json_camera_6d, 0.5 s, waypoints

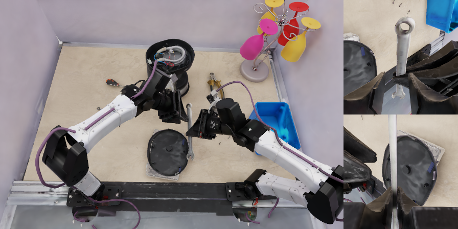R 67 66 864, -71 -5 70, 68 20 71, 7. L 38 16 856, 64 19 74, 76 -23 -60, 32. Camera 956, 5 -46 -88
{"right": {"position": [0.067, 0.066, 0.864], "rotation": [0.173, -0.979, 0.107, 0.679, 0.197, 0.707], "gripper": 0.007}, "left": {"position": [0.038, 0.016, 0.856], "rotation": [-0.056, -0.953, 0.297, 0.763, -0.232, -0.603], "gripper": 0.032}}

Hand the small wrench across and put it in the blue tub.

{"right": {"position": [0.127, 0.056, 0.862], "rotation": [0.132, -0.986, 0.106, 0.701, 0.169, 0.693], "gripper": 0.000}, "left": {"position": [-0.099, -0.014, 0.888], "rotation": [-0.552, -0.742, 0.381, 0.768, -0.630, -0.115], "gripper": 0.032}}
